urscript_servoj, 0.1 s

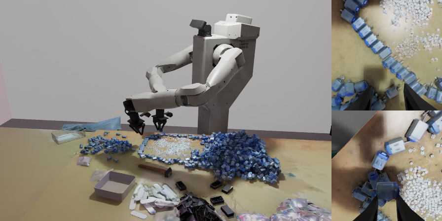R joints -58 -32 92 107 42 33 77, 419 19 64, 4 1 -100, -38 92 0, 23. L joints 69 37 -89 -79 -4 -29 82, 587 122 108, -26 -9 -96, -33 94 0, 39. Camera 1007 1761 871, -32 -88 -34, -94 34 0
servoj([-1.0132, -0.5586, 1.6020, 1.8647, 0.7255, 0.5837, 1.3446]) # right
rq_move(190) # right
servoj([1.2044, 0.6405, -1.5508, -1.3809, -0.0747, -0.5041, 1.4319]) # left
rq_move(144) # left

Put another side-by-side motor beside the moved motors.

servoj([-0.9825, -0.5523, 1.5498, 1.8181, 0.6567, 0.4694, 1.3972]) # right
rq_move(219) # right
servoj([1.2235, 0.6382, -1.5792, -1.3782, -0.0618, -0.5019, 1.4199]) # left
rq_move(141) # left
